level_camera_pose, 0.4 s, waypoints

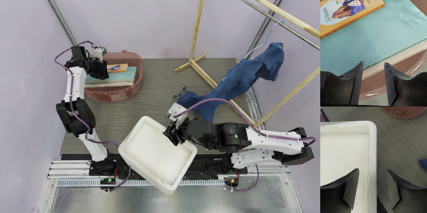R 21 641 266, -75 41 52, 57 -2 82, 49. L -326 760 640, 33 72 62, 91 -5 -42, 33. Camera 956, -2 87 49, 100 2 0
R505660317425541552557498582049 L418690410533572562591495458033

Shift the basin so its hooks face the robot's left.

R505660317425541552557498582050 L423692400548574547565505425034
